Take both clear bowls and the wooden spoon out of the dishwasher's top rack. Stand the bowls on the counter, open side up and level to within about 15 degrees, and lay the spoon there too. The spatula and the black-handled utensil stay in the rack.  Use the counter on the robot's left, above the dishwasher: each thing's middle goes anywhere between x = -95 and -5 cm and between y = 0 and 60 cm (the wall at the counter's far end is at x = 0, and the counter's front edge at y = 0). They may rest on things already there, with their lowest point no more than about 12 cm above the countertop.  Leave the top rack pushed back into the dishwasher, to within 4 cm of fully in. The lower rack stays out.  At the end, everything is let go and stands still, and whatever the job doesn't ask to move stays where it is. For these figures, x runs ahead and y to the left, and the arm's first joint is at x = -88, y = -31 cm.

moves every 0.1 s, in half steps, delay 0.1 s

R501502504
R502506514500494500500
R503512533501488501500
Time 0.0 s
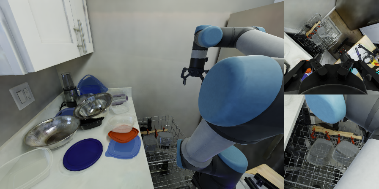C525 R575563408501600498587498450085

R507522554503480500500
R509532577504472502500
R511544599506462503500
R511558621506454503500
R512572639507446502500
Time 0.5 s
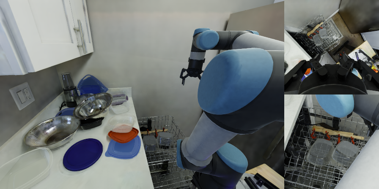C525 R576567418500600500592500462085

R513588655507440502500
R511604667510432502500
R511620676510426502500
R508636681511420500500
R508652684513416499500
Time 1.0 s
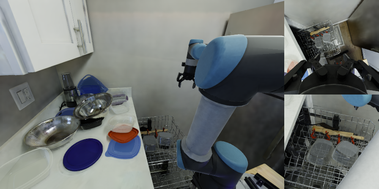C525 R579583446498600506600502499085

R504666683514412498500
R501682680513410496500
R495696674514408495500
R494656629510428496500
R490664619512428495500
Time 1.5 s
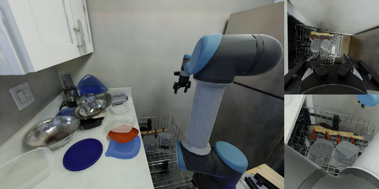C525 R579607473496599513590498543085

R489674611513424493500
R485696613514418492500
R481714608516412491500
R477726601517408489500
R473730585517408489500
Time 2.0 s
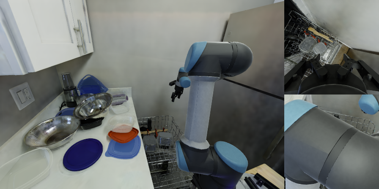C525 R578632488494598518568491573085

R471730571517408486500
R470728556517412486500
R469720540517416486500
R467710526517420486500
R466698513516424485500
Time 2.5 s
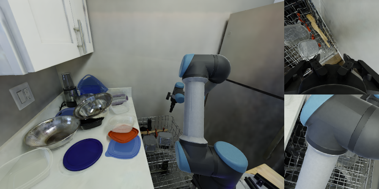C525 R574665499491597525528479594085

R467684503515430486500
R469668493515436486500
R472650488513442488500
R474630484512450489500
R478610482509458492500
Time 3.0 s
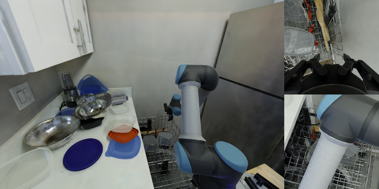C525 R570690500489595529493470595085

R481588482506466492500
R485564484503476494500
R489544485502484496500
R492528488500492497500
R495518491
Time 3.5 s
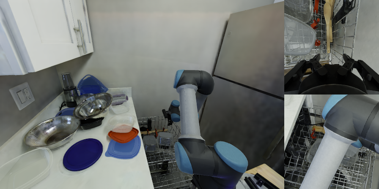C525 R568699499488594531479467592085

R496512490
R497508491
R497508491
R499506493
R497506494
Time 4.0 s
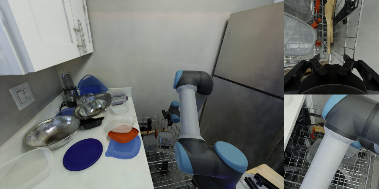C525 R567700498488594531478467592085

R499504496
hold
hold
hold
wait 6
R500510506501498501460
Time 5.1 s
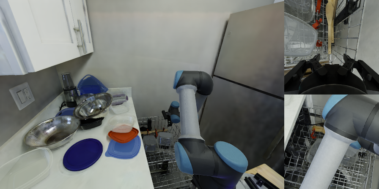C525 R567701497488595530478468592085

R500520508501496501460
R500532511501494501460
R500540514501494501490
R500544514501494501465
R500548514501494501479
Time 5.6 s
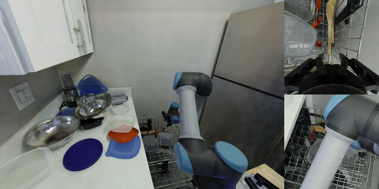C525 R567705499487594530476467591045

R500538511501496501491
R500538511503496500492
R500540511503494500500
R500542514503494500500
R500546514503494500500
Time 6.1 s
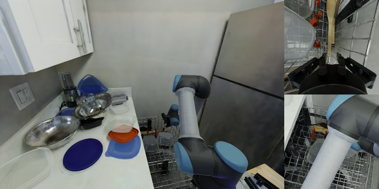C525 R566711500486594531474466590036

R498548515501494501500
R500548514501494501500
R500538511
R500538508
R501540504
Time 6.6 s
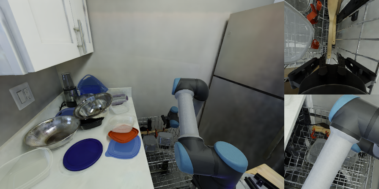C525 R566718502484594531471465589036

R500542503501498501500
R501544501
R501544501
R501538501
R501534501499498499500
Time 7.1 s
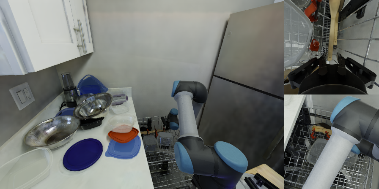C525 R566724502484593532471465589036

R500532500
R498528504494498497500
R497526506490498495500
R497522506490498495500
R497520506489498497500
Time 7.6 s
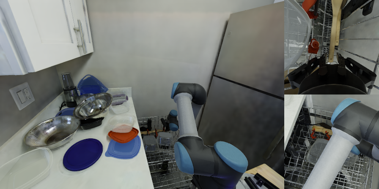C525 R566728503485595529470468590036

R497518506489498497500
R496518507489498497500
R496514504492498497500
R496514504492498497500
R496514501494498497500
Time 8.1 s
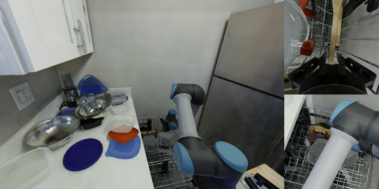C525 R565730504486596524468472591036

R496514501
R497514500
R497512500496498498500
R499512501
R499510501
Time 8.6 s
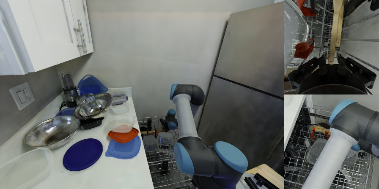C525 R565732504487597523468474591036

R499510501
R497510500
R499510499
R499510499
R499510499
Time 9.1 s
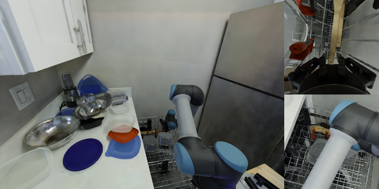C525 R565733504487597522467475591036

R497510500
R499510501
R499510501
R499510501
R499508501
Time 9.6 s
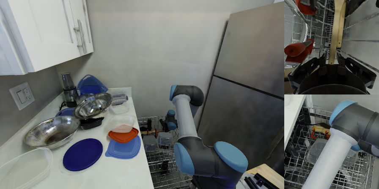C525 R565734504487597521467475591036

R499506501
R500504500
hold
hold
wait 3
R500500500500500500463
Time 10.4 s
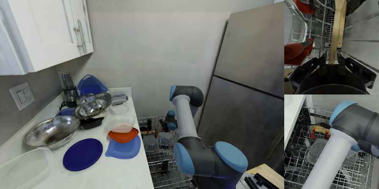C525 R565735504487597521467475591036

R500500500500500500463
R500500500500500500463
hold
R500500500500500500476
R500500500500500500479
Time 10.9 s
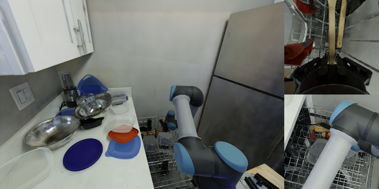C525 R565735504487597521467475591021

R500500500500500500479
R500500500500500500479
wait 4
R500498500
R500496500
R500488500
R501480499
R501472499501502501490
R504466499504502502490
R506464497508502503490
R507464496513502505490
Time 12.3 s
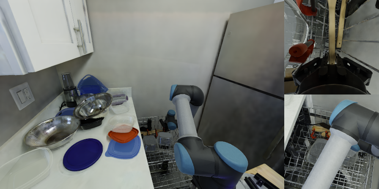C525 R565733503487597522467475591021

R509464495517502506490
R509464495517502506490
R507466496515502505490
R507466499513502505490
R506460500508502503490
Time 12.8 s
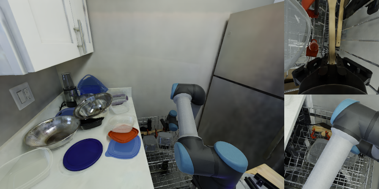C525 R565729502484594529469467589021

R507454502506502503490
R506448503
R506444503
R504442504501504501490
R504442502500504506490
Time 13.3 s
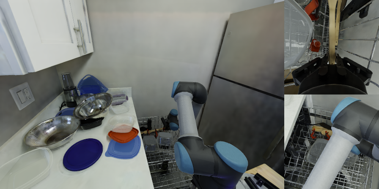C525 R566723502484594531470465589021

R503442500497506508490
R503442497495508513490
R502442496494508517490
R502442496494508517490
R502442496494508520490
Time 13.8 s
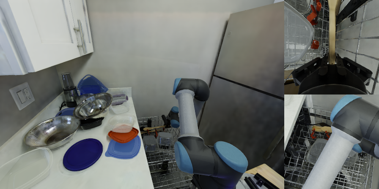C525 R566715502479593529475466591021

R502442496494508520490
R502442496494510520490
R502442496494510520490
R503444494492510518490
R502456496494508514490
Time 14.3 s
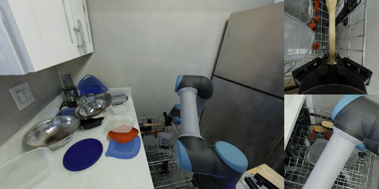C525 R565708501472592527482467593021

R503468497495504510490
R503478500498502507490
R503484500
R503488500
R503490500
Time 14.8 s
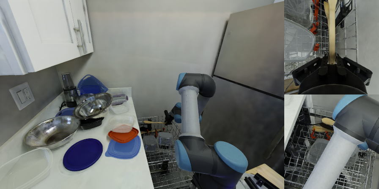C525 R565705500468591526485468593021

R503492500
R501494501
hold
hold
hold
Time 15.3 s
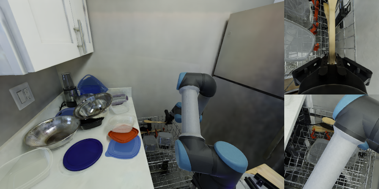C525 R566704500468591526485467593021

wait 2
R500498500
R496484498
R490464498496500501490
R482436495494500503490
R473406492491500505490
R464376485488498508490
R454348474486498508490
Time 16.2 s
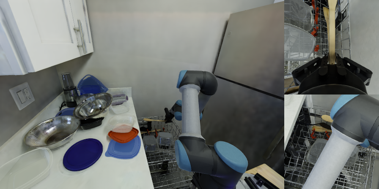C525 R563693500466591523485470594021

R446324463483498511490
R437302447481498512490
R430282428480498513490
R424266407478498515490
R440318421481498512490
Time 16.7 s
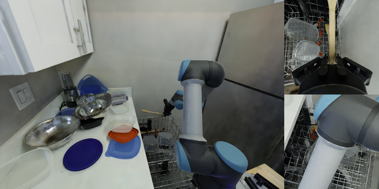C525 R555663492460591514486479597021

R435312404481498512490
R432304383478498512490
R424284354477498513490
R438326378480498511490
R434318356478498512490
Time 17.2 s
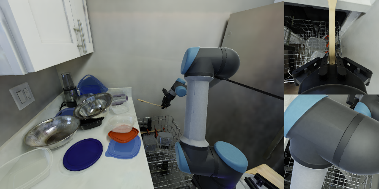C525 R546636477455589505486487598021

R432316333478498512490
R445356362481500509490
R439344335480500511490
R437340312477500511490
R449374345483500508490
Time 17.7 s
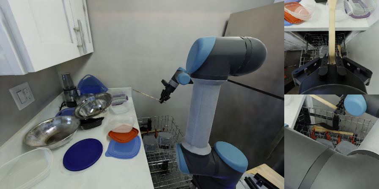C525 R537612455450587496486497599021

R445368321481500509490
R446368301478500509490
R443364274477500511490
R454394316481500509490
R456400306480500508490
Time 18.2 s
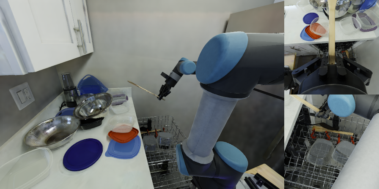C525 R529591426446583487486507599021

R459410303480500508490
R459414292480500508490
R461420288480500508490
R465430295480500508490
R470442315481500506490
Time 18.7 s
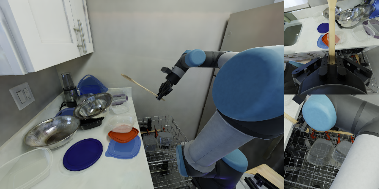C525 R523577397443579479486516598021

R474456341483500505490
R482468372487500504490
R488478408491500503490
R491488440494500503490
R496494466
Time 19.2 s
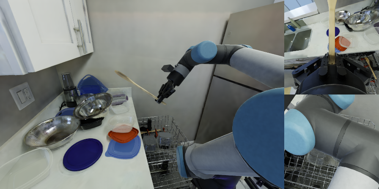C525 R520571376441577474486522597021

R496498481
R497500491
R497500497
hold
hold
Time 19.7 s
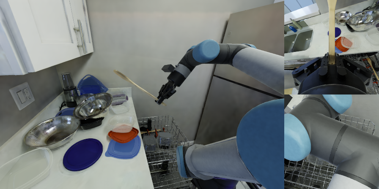C525 R520571374441576473486523596021

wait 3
R500506500499500499490
R494516500496496493490
R487532498495492486490
R476552495492488474490
R463572493493484466490
R445594488494480456490
R428614482498480448490
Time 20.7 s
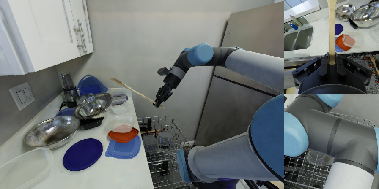C525 R516578373451581467483528594021

R408632471503478442490
R388646459511480441490
R372656442520482443490
R358664421529484446490
R351666401536486453490
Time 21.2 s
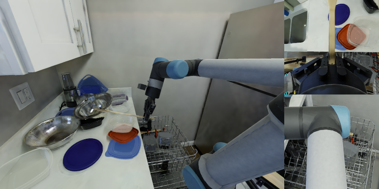C525 R501599368481592466482530594021

R350664380541490462490
R356656363543492470490
R369646351545494480490
R386630349543496487490
R407612357538498494490
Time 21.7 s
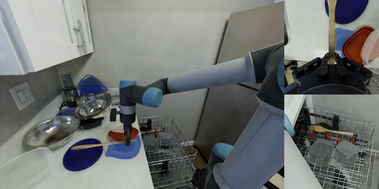C525 R480623349500599486481514597021

R429590374531498498490
R450566405523500501490
R470542438514500500490
R483524464507500502490
R492512483
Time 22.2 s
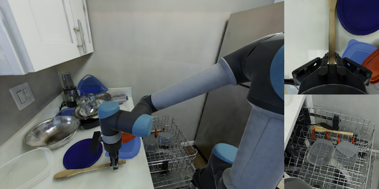C525 R471634333501600499481501598021

R496504493
R499502499
hold
hold
hold
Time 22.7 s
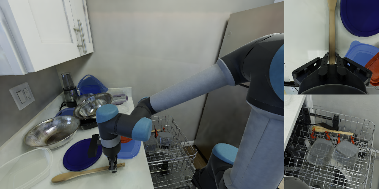C525 R470634332500600499481501598021

R500498503501500499540
R499498501500500500540
R499494501500500500540
R499490501500500500540
R499482501500500500540
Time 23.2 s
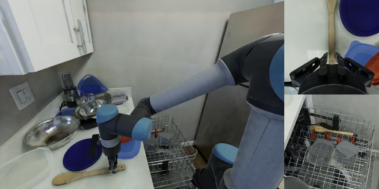C525 R471634332501600500481500598044

R499476501500500500540
R499464501501500501527
R497456500501500501524
R497450500501500501516
R497446500
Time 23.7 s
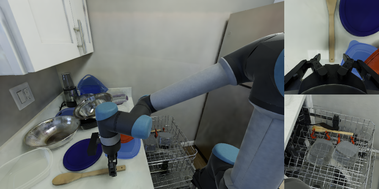C525 R471631332501600500481500598085

R497448500
R497460500
R497472500
R497480500
R497486500
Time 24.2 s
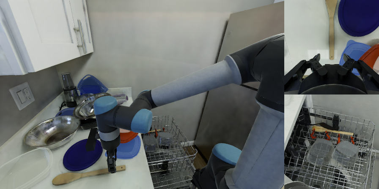C525 R471626332501600500481500598085

R497490500
R499492501
R500496500
hold
hold
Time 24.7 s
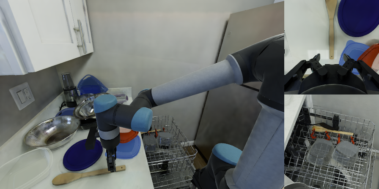C525 R470624332500600500481500598085

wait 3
R503502503497504500500
R515504510490512498500
R529506522480528496500
R548506534468548495500
R566504545455568493500
